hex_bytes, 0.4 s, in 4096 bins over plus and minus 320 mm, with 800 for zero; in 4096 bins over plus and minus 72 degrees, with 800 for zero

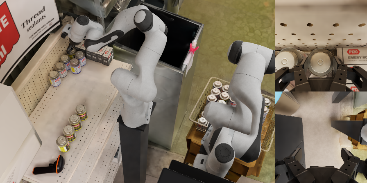R 306 1452 503, 0 100 2, 39 -1 92, 85. L -425 1662 1450, -37 92 16, 38 0 92, 53. Camera 1762, 0 83 56, 100 0 0

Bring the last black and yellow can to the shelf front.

8008008008008008000007FF7FF7FD800800800B42
